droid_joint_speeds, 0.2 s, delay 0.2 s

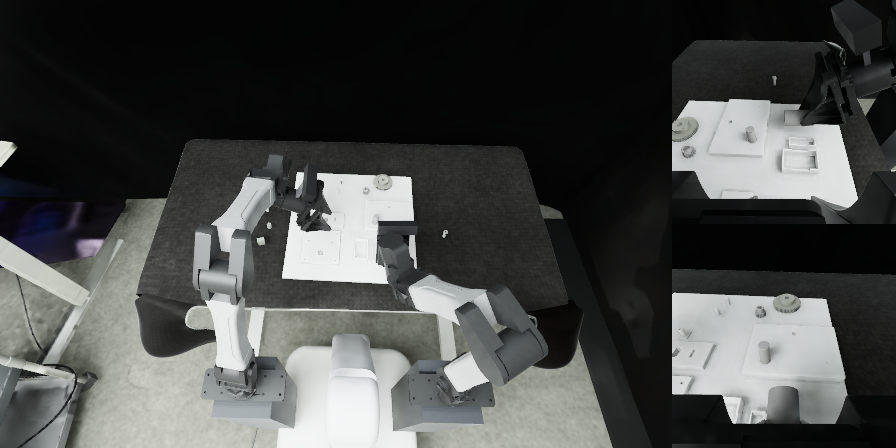R joints 30 88 34 23 25 15, 358 -110 62, 88 2 -47, 3 -100 0, 29. L joints -8 116 94 -52 61 72, 400 60 128, 0 -89 -46, -100 0 1, 50. Camera -122 18 969, 52 2 -85, 3 -100 -1

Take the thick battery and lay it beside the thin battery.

[-0.22, 0.06, 0.10, -0.02, -0.76, -0.42, 0.75, 0.00, 0.00, 0.00, 0.00, 0.00, 0.00, 0.33]
